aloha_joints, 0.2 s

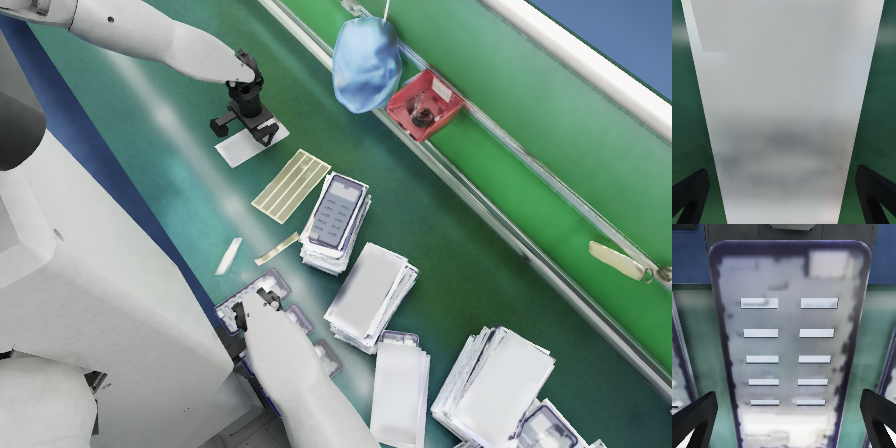R joints -31 -37 94 116 63 6 78, 202 -10 22, 0 0 -100, -5 100 0, 89. L joints 48 70 -90 -88 -68 -43 28, 440 464 23, 0 0 -100, -5 100 0, 89. Camera 202 -232 940, 25 35 -90, 82 -58 0
[0.837, 1.229, -1.569, -1.544, -1.186, -0.752, 0.489, 0.98, -0.533, -0.647, 1.633, 2.021, 1.098, 0.099, 1.365, 0.98]

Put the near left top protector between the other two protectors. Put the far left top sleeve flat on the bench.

[0.837, 1.229, -1.569, -1.544, -1.186, -0.752, 0.489, 1.00, -0.533, -0.647, 1.633, 2.021, 1.098, 0.099, 1.365, 1.00]
